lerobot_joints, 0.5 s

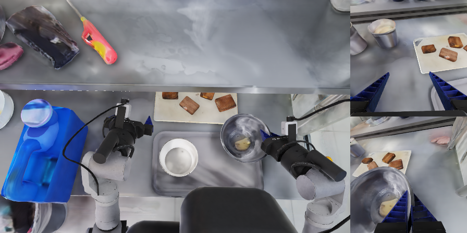R joints 3 -22 -19 -136 -48 77 -91, 391 -261 103, 76 29 -58, 21 -96 -20, 8. L joints -8 8 6 -137 15 83 92, 439 213 116, 80 -14 -58, -16 -99 1, 103. Camera 119 57 957, 35 1 -94, 2 -100 0
{"right_j1.pos": 3.0, "right_j2.pos": -22.5, "right_j3.pos": -19.5, "right_j4.pos": -136.5, "right_j5.pos": -47.5, "right_j6.pos": 76.6, "right_j7.pos": -90.7, "right_grip.pos": 8, "left_j1.pos": -7.8, "left_j2.pos": 8.4, "left_j3.pos": 6.3, "left_j4.pos": -137.2, "left_j5.pos": 14.8, "left_j6.pos": 83.2, "left_j7.pos": 92.2, "left_grip.pos": 100}

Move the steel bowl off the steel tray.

{"right_j1.pos": -17.8, "right_j2.pos": -16.3, "right_j3.pos": -11.0, "right_j4.pos": -121.3, "right_j5.pos": -7.0, "right_j6.pos": 78.7, "right_j7.pos": -62.7, "right_grip.pos": 0, "left_j1.pos": -7.8, "left_j2.pos": 8.4, "left_j3.pos": 6.3, "left_j4.pos": -137.2, "left_j5.pos": 14.8, "left_j6.pos": 83.2, "left_j7.pos": 92.2, "left_grip.pos": 100}
